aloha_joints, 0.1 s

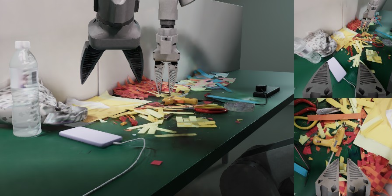R joints 26 -6 -130 -49 34 -5 65, 619 -74 36, 4 -1 -100, 88 48 3, 31. L joints 108 74 -44 -99 -34 36 -65, 464 433 147, 45 -46 -76, -71 -70 0, 119. Camera -28 1022 239, 55 -82 -18, -83 -55 0
[1.892, 1.293, -0.775, -1.724, -0.599, 0.625, -1.129, 0.99, 0.460, -0.099, -2.277, -0.850, 0.594, -0.090, 1.126, 0.26]

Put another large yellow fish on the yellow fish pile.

[1.892, 1.293, -0.775, -1.724, -0.599, 0.625, -1.129, 0.99, 0.448, -0.099, -2.277, -0.836, 0.595, -0.074, 1.132, 0.27]
